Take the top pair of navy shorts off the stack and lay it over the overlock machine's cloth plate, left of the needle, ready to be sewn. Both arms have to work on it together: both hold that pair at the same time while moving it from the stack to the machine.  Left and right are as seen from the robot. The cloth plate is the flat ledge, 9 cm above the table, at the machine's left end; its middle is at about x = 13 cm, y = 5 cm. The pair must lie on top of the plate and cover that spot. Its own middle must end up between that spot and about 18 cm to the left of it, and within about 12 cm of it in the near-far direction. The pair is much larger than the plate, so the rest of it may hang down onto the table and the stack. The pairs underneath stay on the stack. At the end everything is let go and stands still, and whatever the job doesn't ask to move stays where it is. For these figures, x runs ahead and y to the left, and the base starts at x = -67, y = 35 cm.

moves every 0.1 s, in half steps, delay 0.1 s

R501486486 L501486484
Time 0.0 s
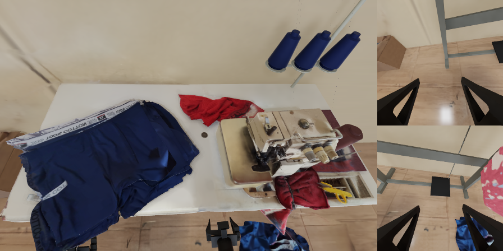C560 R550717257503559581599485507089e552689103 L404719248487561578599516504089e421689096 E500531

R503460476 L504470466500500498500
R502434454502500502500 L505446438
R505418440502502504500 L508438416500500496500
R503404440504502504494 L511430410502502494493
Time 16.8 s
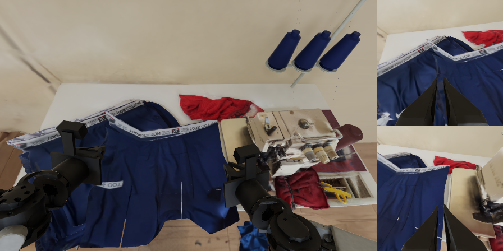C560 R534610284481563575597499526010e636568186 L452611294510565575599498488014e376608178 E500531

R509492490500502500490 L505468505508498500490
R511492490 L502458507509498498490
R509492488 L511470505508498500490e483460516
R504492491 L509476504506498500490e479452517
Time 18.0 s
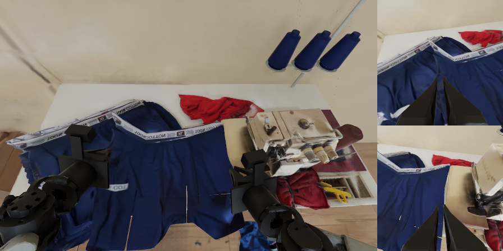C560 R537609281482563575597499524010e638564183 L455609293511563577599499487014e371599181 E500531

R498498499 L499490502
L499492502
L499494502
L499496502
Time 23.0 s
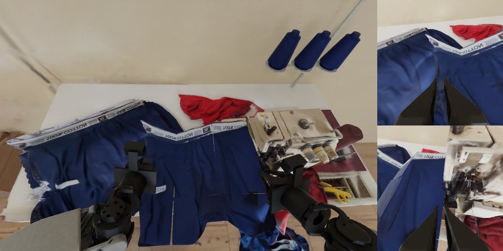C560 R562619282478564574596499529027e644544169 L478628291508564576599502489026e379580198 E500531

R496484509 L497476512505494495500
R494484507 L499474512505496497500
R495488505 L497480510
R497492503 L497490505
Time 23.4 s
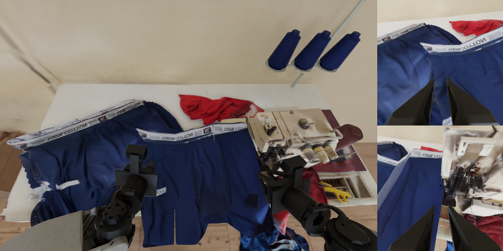C560 R562619282479564574596499528029e644544169 L478626292508563577600499490028e379580197 E500531

R498478493504500501500 L496478493504498499500
R498464483508500502500 L496460482509500498500
R502456468512500503500 L477448477515502500500
R507456458514500504500 L451446481516500500500e448476470
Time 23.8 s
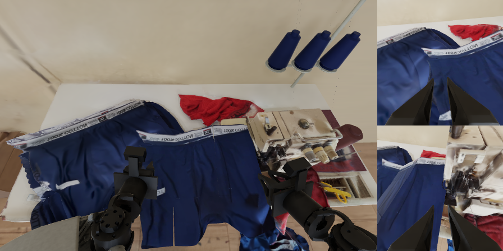C560 R561613280478559578596500528028e645540166 L478620289509558581599499489028e376578196 E500531

R508466454512500501500 L440456484515498500500
R503478472508500500500 L459476491506498500500
R504484478506500502500 L469484492506498500500
R504486478508500502500 L475484491506500500500e478514474
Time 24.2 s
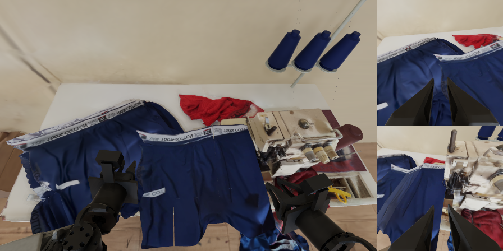C560 R562608273477554581596499527028e645532160 L468614287507552585600500491028e368576190 E500531

R499490473506498502500 L474484489507500498500e477518471
R502488478506498500500 L471496492
R502490484506500502500 L475504491502500501500
R502494486 L483496493
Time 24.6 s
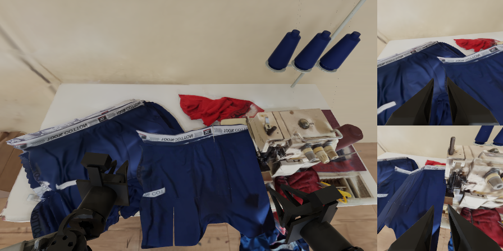C560 R562607269476550583596499528028e645528157 L463611286508549587600499491028e365577187 E500531

R501492488504500501500 L487492495504500501500
R501492488 L486494496e490514483
R502494486504500501500 L486494496504500499500e491516481
R501494488 L485500494
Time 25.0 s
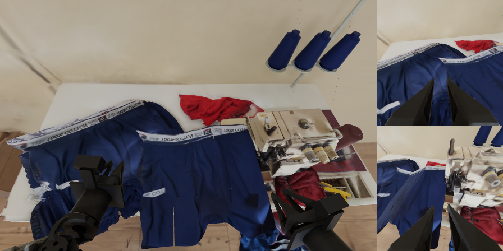C560 R562606266476548584596500528028e645527156 L462608286508545589600499491028e363578184 E500531

R500496492 L491506494
R501496498 L497502497
hold
hold
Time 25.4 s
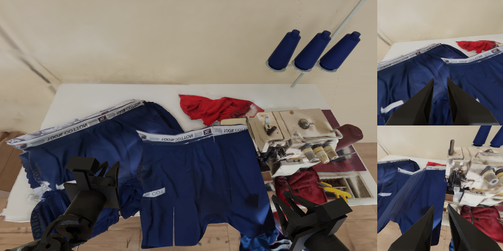C560 R562606265476548585596500528029e645526155 L460609285508546589600500491028e362579183 E500531

hold
hold
hold
hold
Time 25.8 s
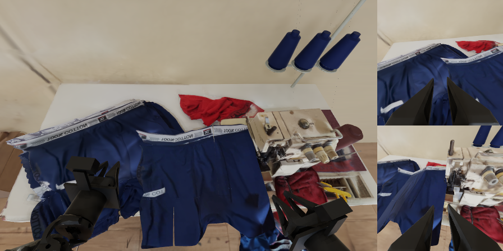C560 R562606265476547585596500528029e645526155 L460609285508546589600500491028e362579183 E500531

hold
hold
hold
hold
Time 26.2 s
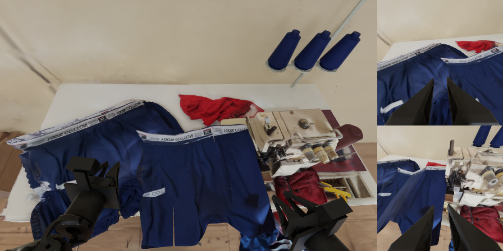C560 R562606265476547585596500528029e645526155 L460609285508546589600500491028e362579183 E500531

hold
hold
hold
hold
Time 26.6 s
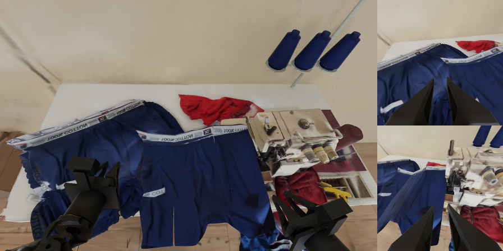C560 R562606265476547585596500528029e645526155 L460609285508546589600500491028e362579183 E500531

done
